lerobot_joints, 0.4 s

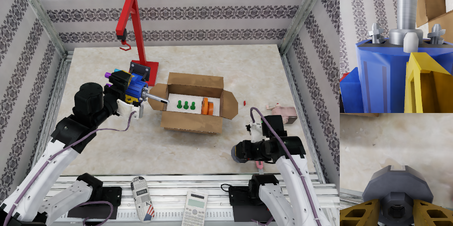R joints 2 42 37 -68 -15 4, 137 -256 110, 27 27 -92, 4 -96 -27, 32. L joints -25 52 55 -24 1 90, 284 150 318, 82 -45 -35, -31 17 -94, 86. Camera -169 3 956, 49 2 -87, 0 -100 -2
{"right_j1.pos": 1.8, "right_j2.pos": 41.5, "right_j3.pos": 36.9, "right_j4.pos": -68.4, "right_j5.pos": -15.4, "right_j6.pos": 3.7, "right_grip.pos": 34, "left_j1.pos": -25.2, "left_j2.pos": 51.8, "left_j3.pos": 55.4, "left_j4.pos": -24.2, "left_j5.pos": 1.3, "left_j6.pos": 90.0, "left_grip.pos": 92}

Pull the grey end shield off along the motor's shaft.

{"right_j1.pos": 13.8, "right_j2.pos": 56.8, "right_j3.pos": 36.8, "right_j4.pos": -62.1, "right_j5.pos": -2.9, "right_j6.pos": 33.6, "right_grip.pos": 22, "left_j1.pos": -25.5, "left_j2.pos": 51.8, "left_j3.pos": 55.5, "left_j4.pos": -24.0, "left_j5.pos": 1.5, "left_j6.pos": 90.0, "left_grip.pos": 49}
